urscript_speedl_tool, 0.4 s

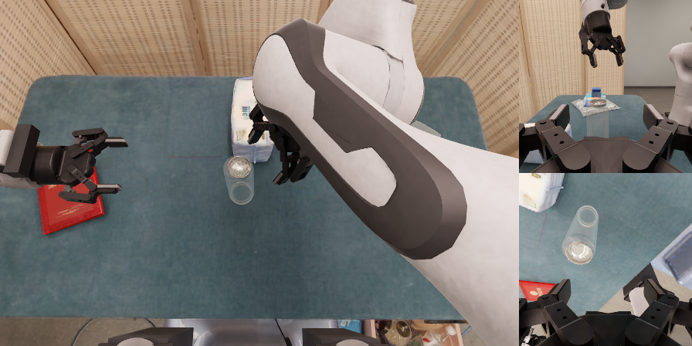R 17 549 239, -37 90 -22, 50 -1 -86, 85. L -260 583 242, 100 0 1, 1 0 -100, 85. Camera 860, 1 93 36, 100 -1 0

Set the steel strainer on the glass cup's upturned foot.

speedl(in_tool([0.000, 0.001, -0.001, 0.00, 0.00, 0.00]), a=5) # right
rq_move(0) # right
speedl(in_tool([0.000, 0.000, 0.000, 0.00, 0.00, 0.00]), a=5) # left
rq_move(0) # left
